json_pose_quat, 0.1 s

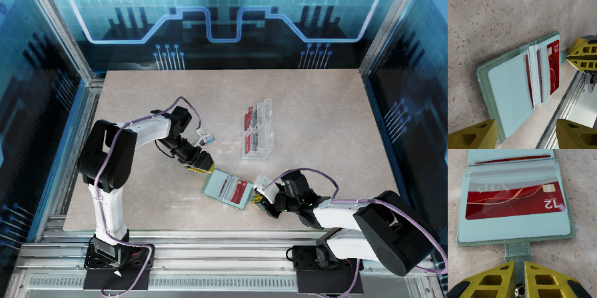R 184 -112 16, 34 67 -66, 89 -45 1, 6. L 265 56 62, -32 -66 -68, -38 -57 73, 45. Camera -169 -12 933, 51 1 -86, 1 -100 -1
{"right": {"position": [0.184, -0.112, 0.016], "rotation": [0.212, -0.776, -0.479, -0.351], "gripper": 0.006}, "left": {"position": [0.265, 0.056, 0.062], "rotation": [0.394, 0.883, -0.245, -0.073], "gripper": 0.045}}

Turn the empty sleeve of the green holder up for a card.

{"right": {"position": [0.183, -0.110, 0.015], "rotation": [0.218, -0.770, -0.487, -0.350], "gripper": 0.005}, "left": {"position": [0.264, 0.052, 0.046], "rotation": [0.373, 0.901, -0.198, -0.095], "gripper": 0.044}}
